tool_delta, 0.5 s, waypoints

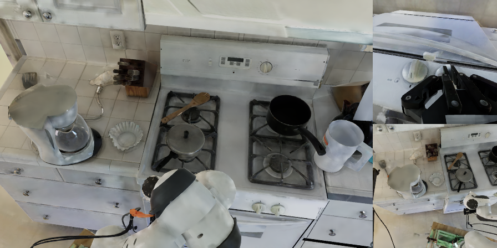R -18 1263 584, 24 93 29, -97 22 8, 11. Camera 1201, 1 79 61, 100 -1 0

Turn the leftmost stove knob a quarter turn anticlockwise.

R501501499545500474489
